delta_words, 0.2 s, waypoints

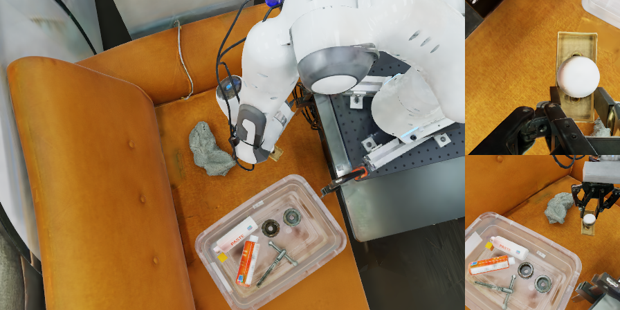R 97 1313 312, 29 94 -17, -54 1 -84, 38. Camera 1499, 0 98 21, 100 0 0

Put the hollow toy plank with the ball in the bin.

R right 22 up 34 near 32 tipaway 1 ccw 5 tipright 1 close 38
